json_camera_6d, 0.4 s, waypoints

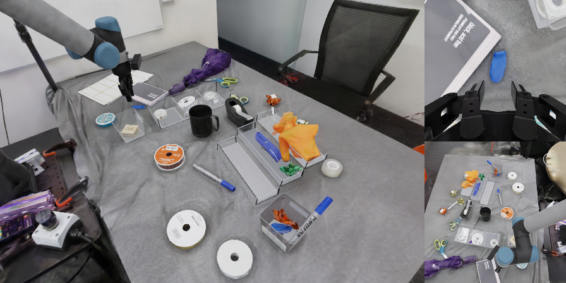R -350 -197 1040, 5 74 67, 7 67 -74, 38. Camera 604, -6 -73 -68
{"arm": {"position": [-0.350, -0.197, 1.040], "rotation": [0.996, -0.086, 0.021, 0.073, 0.669, -0.740], "gripper": 0.038}}

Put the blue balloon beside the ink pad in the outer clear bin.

{"arm": {"position": [-0.350, -0.193, 1.047], "rotation": [0.994, 0.025, -0.105, -0.094, 0.677, -0.730], "gripper": 0.038}}
